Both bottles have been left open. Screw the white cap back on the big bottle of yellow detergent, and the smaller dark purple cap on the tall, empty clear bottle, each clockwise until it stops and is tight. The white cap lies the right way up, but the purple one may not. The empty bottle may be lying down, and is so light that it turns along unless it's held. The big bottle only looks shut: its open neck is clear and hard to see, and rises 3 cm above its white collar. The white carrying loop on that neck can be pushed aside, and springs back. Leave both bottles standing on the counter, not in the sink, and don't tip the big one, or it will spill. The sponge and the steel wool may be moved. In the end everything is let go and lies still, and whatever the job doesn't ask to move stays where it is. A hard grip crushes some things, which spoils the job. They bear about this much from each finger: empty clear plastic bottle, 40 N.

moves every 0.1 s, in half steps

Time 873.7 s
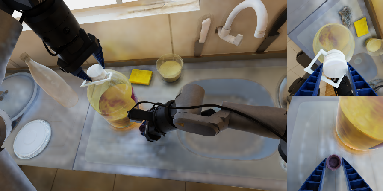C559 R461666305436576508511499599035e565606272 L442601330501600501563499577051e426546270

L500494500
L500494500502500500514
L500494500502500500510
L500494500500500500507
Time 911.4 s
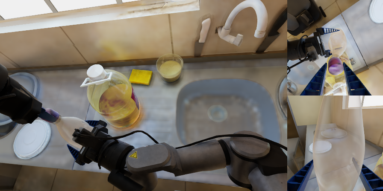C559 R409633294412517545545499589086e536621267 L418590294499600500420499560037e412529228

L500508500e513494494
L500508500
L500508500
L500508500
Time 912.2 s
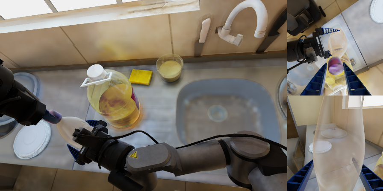C559 R409633294412517545545499589086e536621267 L418593294499600501420499560037e413528228

L500510500
L500510500
L500506500
hold
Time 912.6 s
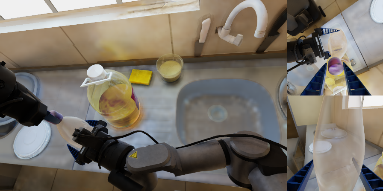C559 R409633294412517545545499589086e536621267 L418594295499600501420499560036e413528228

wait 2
L500506500
L500508500
L500510498
L500510498
L500508498
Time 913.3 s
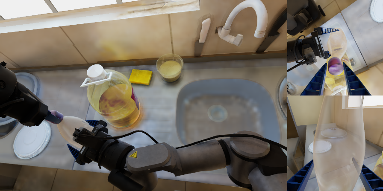C559 R409633295412517545546499589086e536621267 L418594295499600501420498560036e412529227

L500508498
L499508496
L499508496
L500508498
L500508498
L499508496
L499508496
L500508498
L500508498
L499508496
L499508496
L499508496498538498490
L499508496498576498490
L502508498498586498490
L502506498498586500490
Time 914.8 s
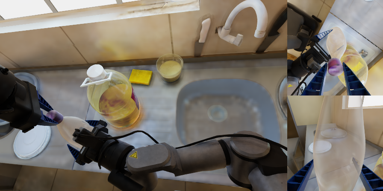C559 R409633295412517545545499589086e536621267 L418595294499600502461498592035e406532229

L502506498498548500490
L500506498498510498490
L500506498
L500506498
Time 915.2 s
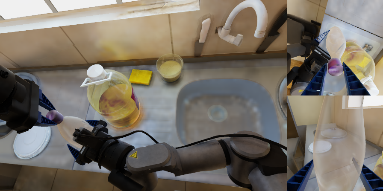C559 R409633295412517545545499589086e536621267 L419595294500600501473499596035e403534230

L500506498
L500504498
L500504498
L500506498
L500506498
L500506498
L500506498
L500506498
L500506498
L500506498498540500490
L500506498498578500490
L500506498498586500490
L500506498498586500490
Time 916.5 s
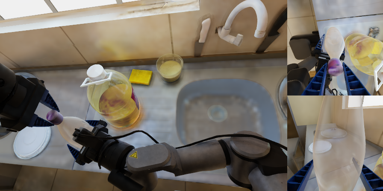C559 R409633295412517545545499589086e536621267 L419595294500600501527499596035e400536232

L500504498498548498490
L500504498498510498490e504496499
L498504498e507492495
L498504498
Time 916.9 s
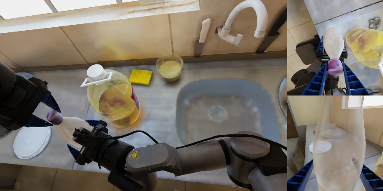C559 R409633294412517545545499589086e536621267 L419595294501600501539499592035e400537233

L498504498
L500504500
L500504500
L498504500
L498504498
L498504498
L500504500
L500504500
L498504498
L498504498
L500504498
L500504498500518500490
L498504500500536500490
L500504500498542500490e506496501
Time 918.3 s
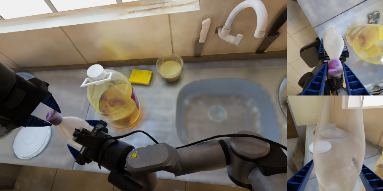C559 R409633295412517545546499589086e536621267 L418595293500600501554499584034e399537233

L502504500498540500490e510492501
L500504500500538500490
L500504500500540500490
L502504500500524500490
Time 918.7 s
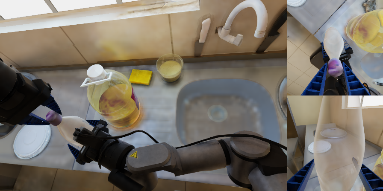C559 R409633295413517545546499589086e536621267 L418595293500600501575500566034e400537234

L502504500
L502504500
L502504500e506494499
L502504500e506494499
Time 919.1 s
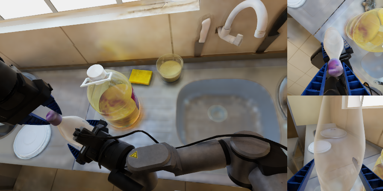C559 R409633295412517545546499589086e536621267 L418595293500600501576500566034e400537234

L502504500
L502504500
L502504500
L502504500
L502504500
L502504500
L502504500
L502504500
R500500498500500500516 L502504500498500498527
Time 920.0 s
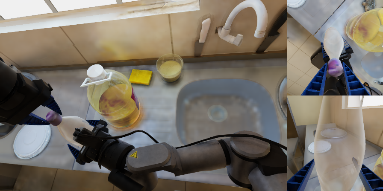C559 R409633294412517545545499589089e536621267 L418595293500600501576500565036e400537233

R500500498500500500516 L502504500498500498527
R500502502500500498509 L500504500500500500522
R506506513 L500500502502502500505
R506502511 L500498500
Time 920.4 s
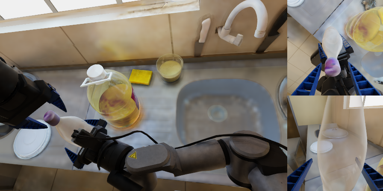C559 R408632294412517544544499590100e536621267 L418596293501600500576499565060e400537234

R503502508
R503502504
hold
hold
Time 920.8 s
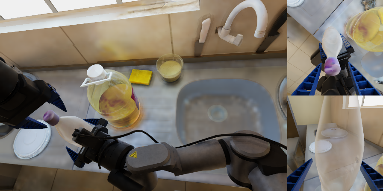C559 R409633294412517544545499589100e536621267 L418596293501600500576499565060e400537233

hold
hold
L500476502511500505500e492504489
L499428504532500512500e475512465
L503412504540500511500e471516462
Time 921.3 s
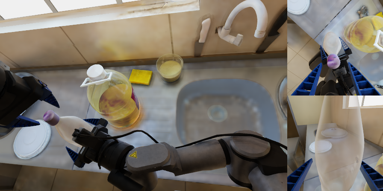C559 R409633294412518544545499589100e536621267 L418587294495599514575495566060e398538230

L506450501523502505500e483510478
L504488499506502501500
hold
hold
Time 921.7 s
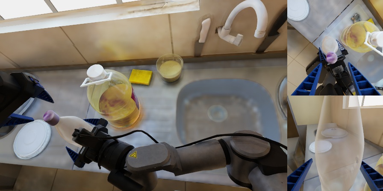C559 R409633294412518544545499589100e537621267 L418583294494598520576491564060e396539228

hold
R509498495e508510497
R534494483498500502500e531526492
R563488471e556542484
R580484465e567550477
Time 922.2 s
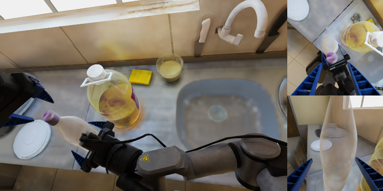C559 R418631290412517544544498590100e543626265 L418583294494598520576491564060e396539228

R576484463e563546471
R553488475e541532478
R523494491e517514490
R506498501
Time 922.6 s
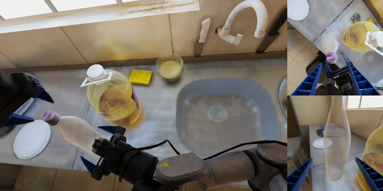C559 R426629285412517544545500590100e551631262 L418583294494598520576491564060e396539228

hold
hold
hold
hold
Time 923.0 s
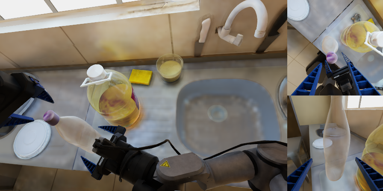C559 R426630285412517544545500589100e552632261 L418583294494598520576491564060e396539228

hold
hold
hold
hold
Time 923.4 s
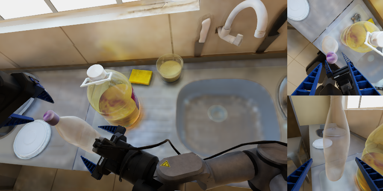C559 R426629285412517544545500589100e552632261 L418583294494598520576491564060e396539228

hold
hold
hold
hold
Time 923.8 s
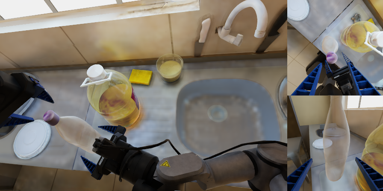C559 R426629285412517544545500589100e552632261 L418583294494598520576491564060e396539228

done
